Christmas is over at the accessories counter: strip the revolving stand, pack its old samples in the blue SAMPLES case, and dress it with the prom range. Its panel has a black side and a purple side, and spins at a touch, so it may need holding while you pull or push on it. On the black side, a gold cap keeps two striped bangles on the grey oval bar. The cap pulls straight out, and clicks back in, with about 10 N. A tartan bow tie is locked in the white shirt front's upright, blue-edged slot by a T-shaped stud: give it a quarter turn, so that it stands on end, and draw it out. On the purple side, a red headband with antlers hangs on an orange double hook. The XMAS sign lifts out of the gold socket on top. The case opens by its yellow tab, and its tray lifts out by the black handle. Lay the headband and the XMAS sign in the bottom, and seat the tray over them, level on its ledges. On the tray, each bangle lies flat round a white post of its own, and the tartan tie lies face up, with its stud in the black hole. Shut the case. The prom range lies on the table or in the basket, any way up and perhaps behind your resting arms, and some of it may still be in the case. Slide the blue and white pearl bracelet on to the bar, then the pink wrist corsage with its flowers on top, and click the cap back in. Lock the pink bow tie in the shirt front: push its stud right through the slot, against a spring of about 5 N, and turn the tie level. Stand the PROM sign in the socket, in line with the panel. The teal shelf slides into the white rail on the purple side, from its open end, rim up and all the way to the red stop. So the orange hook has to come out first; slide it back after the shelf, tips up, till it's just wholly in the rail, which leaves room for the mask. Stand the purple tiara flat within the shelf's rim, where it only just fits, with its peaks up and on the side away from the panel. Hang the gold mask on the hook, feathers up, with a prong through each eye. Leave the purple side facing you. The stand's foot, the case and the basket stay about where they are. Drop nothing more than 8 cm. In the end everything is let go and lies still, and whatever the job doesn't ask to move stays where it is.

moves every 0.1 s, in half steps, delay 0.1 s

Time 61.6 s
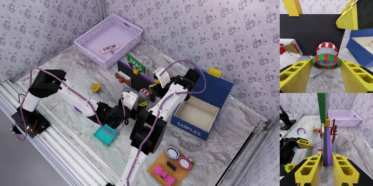C556 R515719412434548558566499575019 L501736404559524577579499439061

L500500500
hold
L500498494
L496500491
L491500488
L489500483
L485500482
L482500481
L481500477
L481500477
L481500479
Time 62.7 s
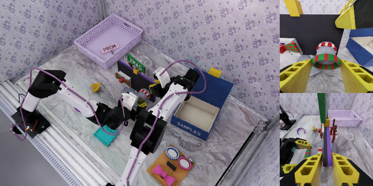C556 R515719412434548558566499575019 L501736402560524577579499439061

L483502483
L481500490
L481500494
L481502494
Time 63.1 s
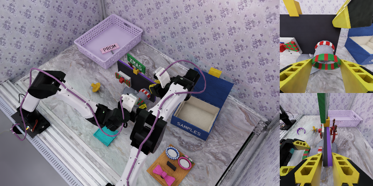C556 R515719412434548558566499575019 L501736401560524576579498438061

L483500496
L487492499
L492486501
L495482504
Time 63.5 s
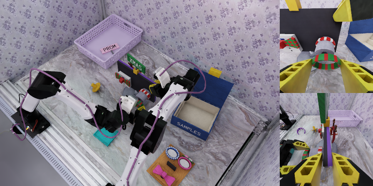C556 R515719412434548558566499575019 L499738400560525576578500438061

L497484503
L499492503
hold
hold
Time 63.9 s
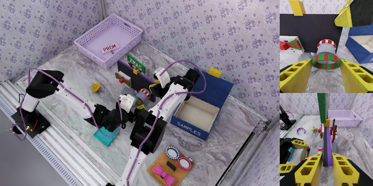C556 R515719412434548558566499575019 L499736400560524576579498439061

hold
L468550489473512530500
L435598476444524560500
L413596467416524571500
L400584463399514573500
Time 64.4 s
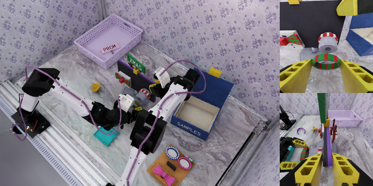C556 R515719412434548558566499575019 L495740398560541569575501434061

L401568469392496571500
L408550467387482569500
L414538460388468566500
L414534454390460565500
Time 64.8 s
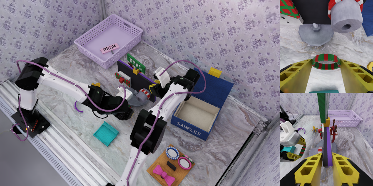C556 R515719412434548558566499575019 L484746396541582539578491437061

L426540458396454565500
L434554461401452566500
L448566471414456561500
L462562478427460549500
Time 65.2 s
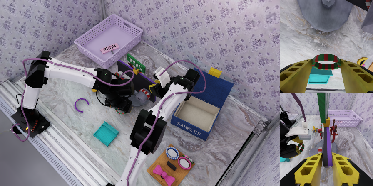C556 R515719412434548558566499575019 L479746395517598504591485462061

L471560479444470538500
L474562478458478531500
L478558476471486524500
L481554479477492517500
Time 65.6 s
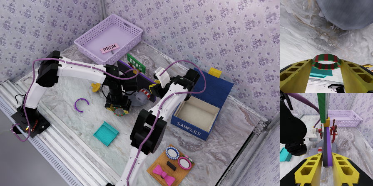C556 R515719412434548558566499575019 L476754396504599485597493479061

L481550484482494515500
L480552486485496516500
L483546489484496515500
L488542490485496512500
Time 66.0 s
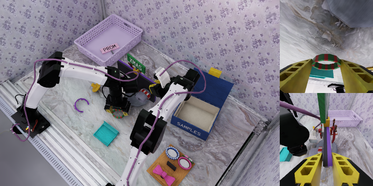C556 R515719412434548558566499575019 L475756395501598482598495480061

L488538490485496512500
L488536490485496512500
L488534490485496512500
L488534492487496511500
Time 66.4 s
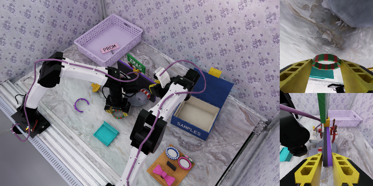C556 R515719412434548558566499575019 L475757394501598481598495480061

L489528494489496511524
L493516494492498507524
L496504495495500504514
L497498497
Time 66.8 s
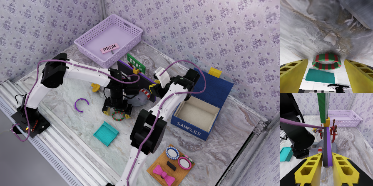C556 R515719412434548558566499575019 L474761394497597477598499482084

L497498497
hold
hold
hold
hold
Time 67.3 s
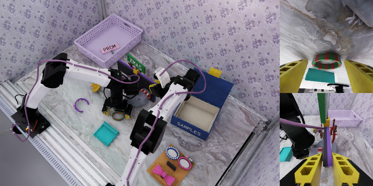C556 R515719412434548558566499575019 L474761393497597476598499482084

hold
hold
hold
L503498501
